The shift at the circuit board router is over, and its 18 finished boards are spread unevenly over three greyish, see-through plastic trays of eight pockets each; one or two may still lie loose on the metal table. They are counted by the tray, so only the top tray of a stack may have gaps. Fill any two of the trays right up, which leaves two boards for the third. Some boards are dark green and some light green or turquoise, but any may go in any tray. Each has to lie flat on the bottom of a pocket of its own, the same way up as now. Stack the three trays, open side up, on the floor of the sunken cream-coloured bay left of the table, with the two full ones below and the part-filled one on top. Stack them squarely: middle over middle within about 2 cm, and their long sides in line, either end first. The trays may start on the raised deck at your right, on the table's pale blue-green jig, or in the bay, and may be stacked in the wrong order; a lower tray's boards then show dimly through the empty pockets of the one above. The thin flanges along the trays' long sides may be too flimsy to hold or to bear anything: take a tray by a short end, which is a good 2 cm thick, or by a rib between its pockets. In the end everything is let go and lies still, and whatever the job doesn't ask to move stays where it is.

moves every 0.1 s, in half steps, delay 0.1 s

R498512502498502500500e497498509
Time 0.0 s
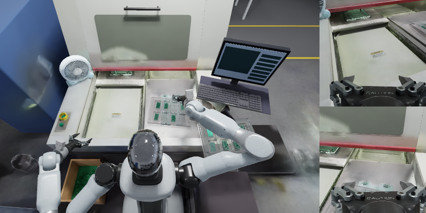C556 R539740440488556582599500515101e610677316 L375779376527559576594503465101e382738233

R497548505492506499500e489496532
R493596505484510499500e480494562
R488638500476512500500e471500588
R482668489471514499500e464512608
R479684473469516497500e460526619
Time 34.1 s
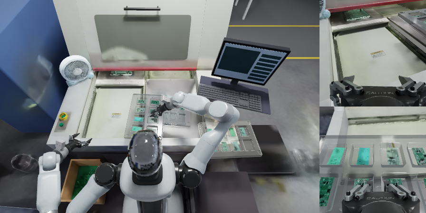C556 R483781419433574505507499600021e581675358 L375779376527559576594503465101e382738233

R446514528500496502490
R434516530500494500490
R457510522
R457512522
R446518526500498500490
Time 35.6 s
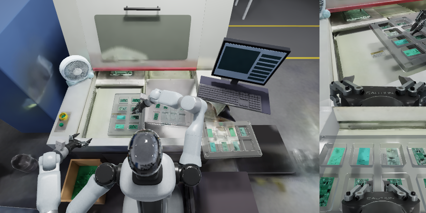C556 R444797434433574501500499600021e551694381 L375779376527559576594503465101e382738233

R463526508
R457538511
R448552503e469568522
R465534506e491560516
R472530505
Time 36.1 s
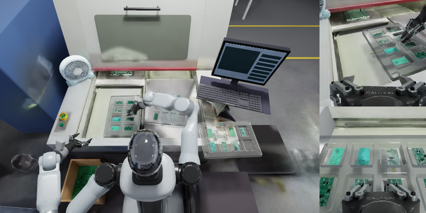C556 R434807435433574501499498600021e544705385 L375779376527559576594503465101e382738233

R476532504
R480536499
R486530500e499546508
R490524504e507548507
R488516502
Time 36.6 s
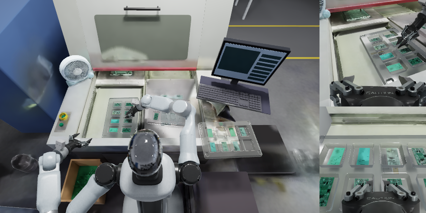C556 R429815435433574501499498600021e542714387 L375779376527559576594503465101e382738233

R492512503
R496512503
R496514501e509532503
R498516502e511538502
R496512501
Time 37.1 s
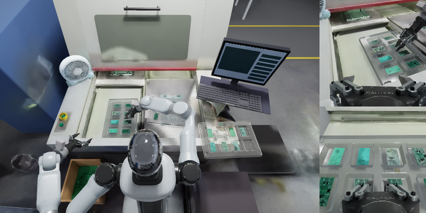C556 R427818435433574501499498600021e543721388 L375779376527559576594503465101e382738233

R498504502
hold
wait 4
R500506500498498502490
R500512500
R500512500
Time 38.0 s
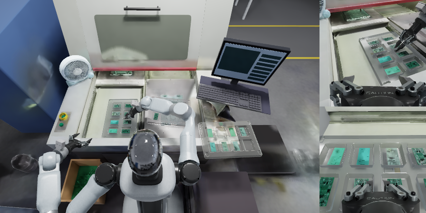C556 R427820436432573500499499600021e544724388 L375779376527559576594503465101e382738233

R500512498e510526500
R500514498e512532500
R500510498
R500510500
R502512502
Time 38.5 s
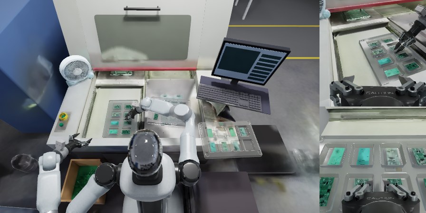C556 R427823435432573500499499600021e544729388 L375779376527559576594503465101e382738233

R502512498
R499510496e508518499
R500508498e508520499
R500506498
R502506502
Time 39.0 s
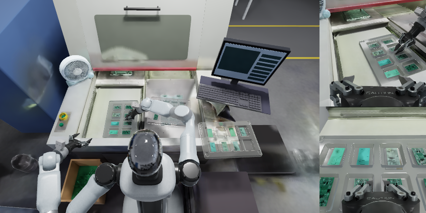C556 R427825435432573500499499600021e545732388 L375779376527559576594503465101e382738233

R502508500
R502508500
R502510498
R502512498
R502516498
